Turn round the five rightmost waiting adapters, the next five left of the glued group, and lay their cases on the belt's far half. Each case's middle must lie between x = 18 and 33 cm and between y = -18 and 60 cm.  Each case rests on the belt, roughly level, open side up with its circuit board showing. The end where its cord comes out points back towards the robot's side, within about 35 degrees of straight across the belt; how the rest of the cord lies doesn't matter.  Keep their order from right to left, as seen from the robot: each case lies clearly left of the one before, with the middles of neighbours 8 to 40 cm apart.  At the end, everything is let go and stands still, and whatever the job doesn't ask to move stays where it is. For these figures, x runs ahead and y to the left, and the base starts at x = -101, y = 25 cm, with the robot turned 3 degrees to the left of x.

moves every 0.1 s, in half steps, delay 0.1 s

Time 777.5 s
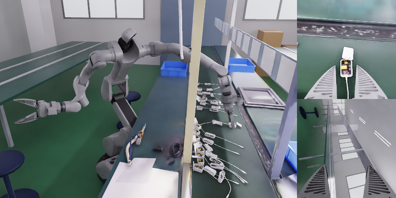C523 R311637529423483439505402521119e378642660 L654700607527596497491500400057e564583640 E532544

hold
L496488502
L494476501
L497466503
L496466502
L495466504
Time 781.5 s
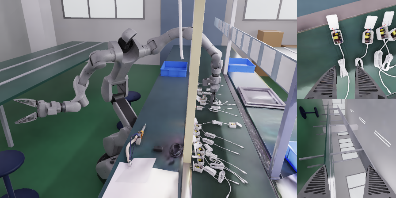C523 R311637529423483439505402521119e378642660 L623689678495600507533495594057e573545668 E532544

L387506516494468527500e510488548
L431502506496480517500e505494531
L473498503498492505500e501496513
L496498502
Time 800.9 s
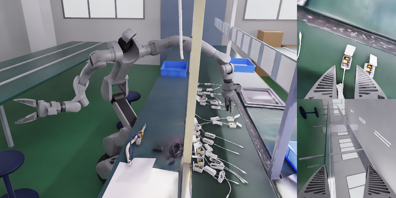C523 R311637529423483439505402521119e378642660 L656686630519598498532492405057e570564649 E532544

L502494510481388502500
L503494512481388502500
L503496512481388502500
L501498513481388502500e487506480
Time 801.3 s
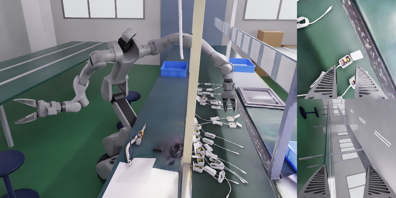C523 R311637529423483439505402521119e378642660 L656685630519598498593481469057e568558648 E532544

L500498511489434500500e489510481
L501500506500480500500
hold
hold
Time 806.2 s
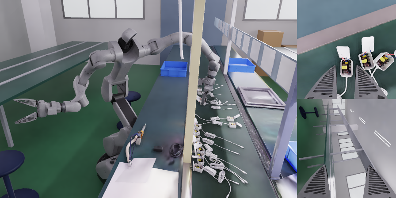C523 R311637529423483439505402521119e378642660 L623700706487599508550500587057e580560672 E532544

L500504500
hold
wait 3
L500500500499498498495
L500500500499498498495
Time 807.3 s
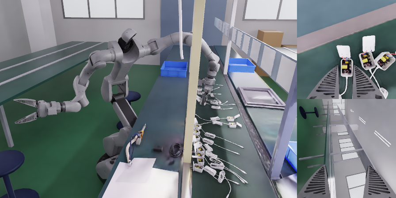C523 R311637529423483439505402521119e378642660 L623701705487599507550500587037e580559673 E532544

L499500503500500500489
L503500501500500500489
L503500501500500500495
L498500501500500500495
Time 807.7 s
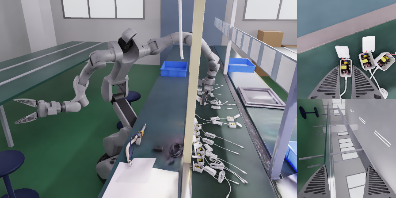C523 R311637529423483439505402521119e378642660 L624701705487599507549500587034e580559673 E532544

L496488502501500502495
L500476500500500500505
L503468497
L500468496
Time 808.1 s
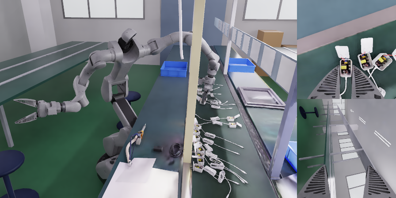C523 R311637529423483439505402521119e378642660 L623697706487599508549500587034e579557673 E532544

L500478496
L500490496
L499496498
hold
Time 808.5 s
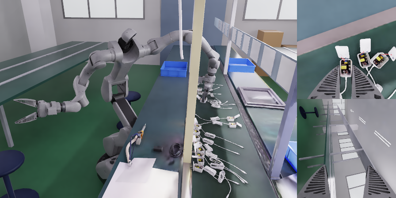C523 R311637529423483439505402521119e378642660 L623695705487599507549500587034e578554672 E532544

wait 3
L500490489e497494493
L503462457497504499500e484472479
L506422417494506496500e465442460
L505382387493506494500e445414448
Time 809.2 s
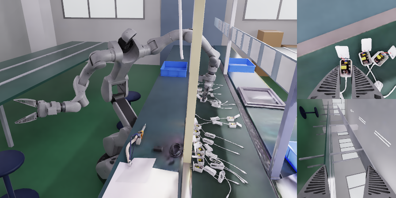C523 R311637529423483439505402521119e378642660 L623687699488599506551501586034e574548669 E532544

L500350374493504490500e421396443
L491330378494504485500e398388446
L479322391495502485500e381388451
L469324409495498483500e370402462
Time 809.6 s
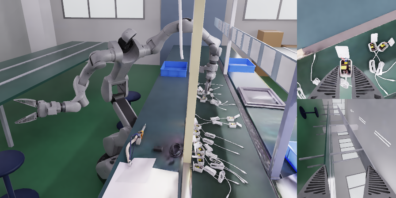C523 R311637529423483439505402521119e378642660 L620657676495600503553500585034e557530659 E532544

L463338429495496483500e371418473
L463362449495496483500e379436482
L468396466495496485500e404456489
L481436480496496491500e439476494
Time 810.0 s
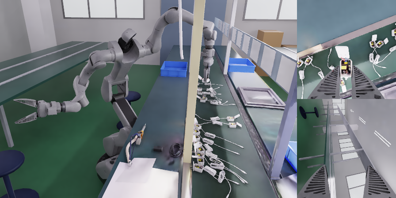C523 R311637529423483439505402521119e378642660 L613630666505600501550497586035e538517655 E532544

L493472488e475490498
L497492493
L499500494
L499500494
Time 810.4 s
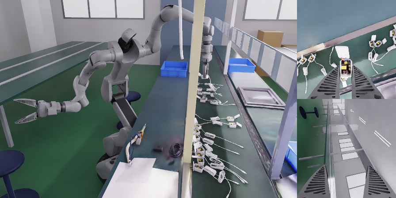C523 R311637529423483439505402521119e378642660 L612626666507600500549497587035e532515654 E532544

L499500494
L499502494
L500500496
hold
hold
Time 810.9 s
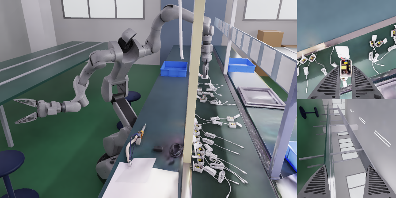C523 R311637529423483439505402521119e378642660 L611626665507600499549497587035e531513656 E532544

hold
L500500500502524499500
L500500500504548498500
L502498499504576498500
L501498497504594500500e494454592
L501500491503602501500e499456598
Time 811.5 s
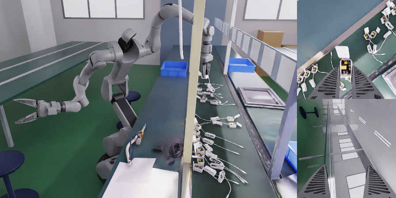C523 R311637529423483439505402521119e378642660 L612627666507600502585492552035e530509664 E532544

L498500490501602502500
L493500490501604502500
L493500488503604501500
L493500488503604503500
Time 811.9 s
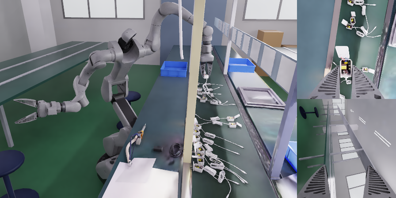C523 R311637529423483439505402521119e378642660 L612626666508600501598492481035e530503680 E532544

L492502492505604502500
L493502494505604502500
L494500492503604503500
L497500493503604503500e532512519
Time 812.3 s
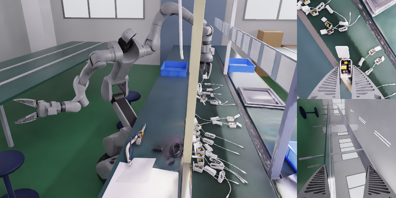C523 R311637529423483439505402521119e378642660 L612626666508600501559496419035e535503689 E532544

L495502493505604502500e533514510
L491504499505584502500
L492504497503564503500
L495502498501534502500
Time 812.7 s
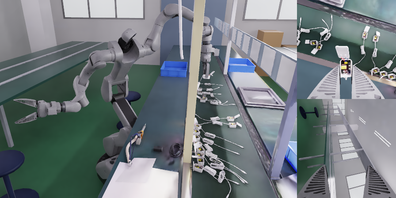C523 R311637529423483439505402521119e378642660 L612626665508600500502500400035e540506694 E532544

L495502498499510503500
hold
hold
hold
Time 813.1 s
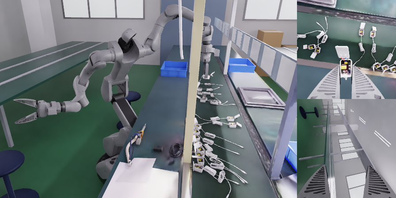C523 R311637529423483439505402521119e378642660 L611626664507600499498499400035e542507695 E532544

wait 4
L505504502e503502497
L520514496e514508483
L538528486499496498500e530518463
L555546481499492498500e544530446
L574562479501490497500e558544432
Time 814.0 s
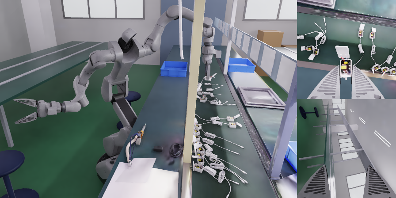C523 R311637529423483439505402521119e378642660 L617631662507600498500498400035e548511689 E532544

L586578478501490497500e569562422
L592594476501492497500e575578417
L596608480500494496500e575594416
L595620483502496495500e572608419
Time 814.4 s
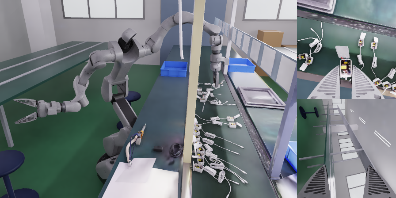C523 R311637529423483439505402521119e378642660 L638650656511599498505497400035e562527673 E532544

L593628493504496494500e566622426
L583632495504500494500e557630436
L572634501504504494500e548632449
L560630507504506494500e537630460
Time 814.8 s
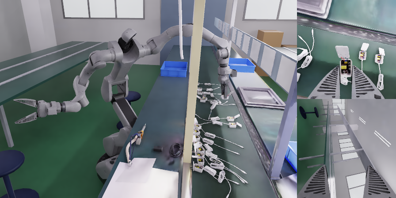C523 R311637529423483439505402521119e378642660 L653671654516599499504498400035e571547662 E532544

L545622509504506494500e527622471
L534610509503506497500e520610481
L524592505501508497500e513594490
L511572506502506499500e507570495
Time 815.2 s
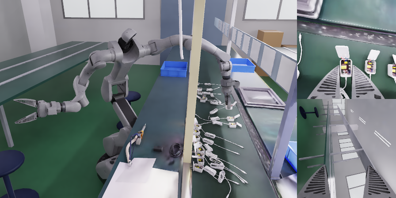C523 R311637529423483439505402521119e378642660 L661692654519598499499499400035e576567658 E532544

L505544507e503540497
L503518503e501516497
L503504501
hold
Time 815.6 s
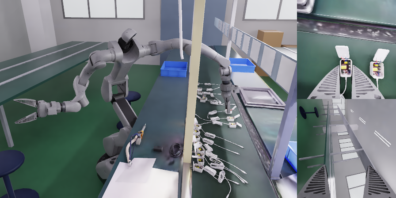C523 R311637529423483439505402521119e378642660 L662697656519598500497501400035e577574657 E532544

L503500497
hold
hold
hold
L501502497
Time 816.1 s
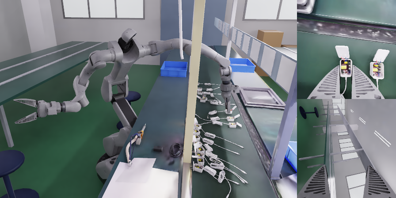C523 R311637529423483439505402521119e378642660 L662697655519598500498500400035e577574657 E532544

L501506497
L502506499
L501506497
L501506497
L499508498497500499500
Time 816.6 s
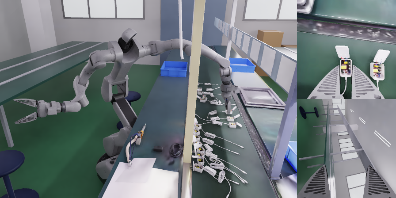C523 R311637529423483439505402521119e378642660 L662698655519598500498500400035e577575657 E532544

L497508499
L500504500
L503502501
L502504499
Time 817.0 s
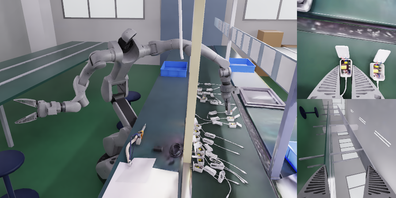C523 R311637529423483439505402521119e378642660 L662699655520598499498499400035e577576657 E532544

L498508501
L498508501
L497506499
L497504499
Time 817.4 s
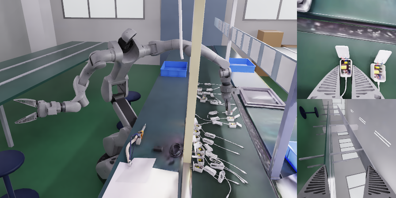C523 R311637529423483439505402521119e378642660 L663700655520598499498499400035e577576657 E532544

hold
hold
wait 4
L500502500500500500524
L500502500500502500524
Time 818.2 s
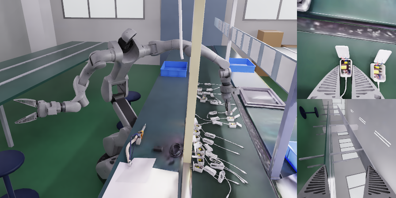C523 R311637529423483439505402521119e378642660 L662700655520598499497499400048e577577657 E532544

L500500500500502500516
hold
hold
hold
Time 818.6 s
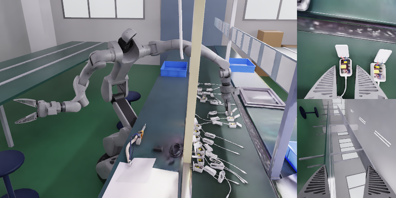C523 R311637529423483439505402521119e378642660 L662701655519598499497499400057e577577657 E532544

hold
L498488501
L496476502
L497468497
